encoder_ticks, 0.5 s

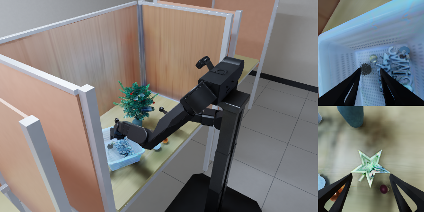R joints 0 -4 17 -88 4 -13 59, 387 -83 77, 49 4 -87, 8 -100 0, 88. L joints 38 -20 -40 47 13 -13 -43, 582 254 75, 50 4 -87, -53 -78 -34, 46. Camera -400 1078 1197, 49 -67 -56, -81 -59 0
2051,1999,2245,1045,2089,1901,2721,88,2476,1819,1588,2584,2198,1902,1556,46

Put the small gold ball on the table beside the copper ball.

1991,2000,2252,1204,2043,1894,2614,88,2560,1908,1571,2297,2183,1874,1725,46
